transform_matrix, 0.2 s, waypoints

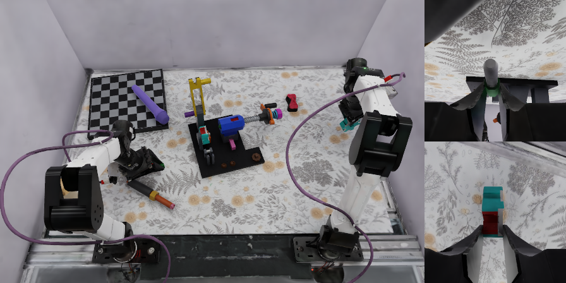R 416 -442 108, 13 -48 -87, -96 -29 2, 24. L 264 222 61, 9 -31 -95, 94 34 -2, 16. Camera -181 24 963, 51 2 -86, 0 -100 -2
right matrix: 0.262 -0.957 0.125 0.416 -0.829 -0.290 -0.478 -0.442 0.494 0.022 -0.869 0.108; gripper: 0.024
left matrix: -0.332 0.939 0.089 0.264 0.887 0.343 -0.308 0.222 -0.320 -0.024 -0.947 0.061; gripper: 0.016

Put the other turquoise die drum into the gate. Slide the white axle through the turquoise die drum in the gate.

right matrix: 0.251 -0.957 0.144 0.419 -0.830 -0.290 -0.477 -0.442 0.498 0.000 -0.867 0.115; gripper: 0.009
left matrix: -0.329 0.939 0.099 0.266 0.887 0.343 -0.309 0.222 -0.324 -0.013 -0.946 0.065; gripper: 0.004
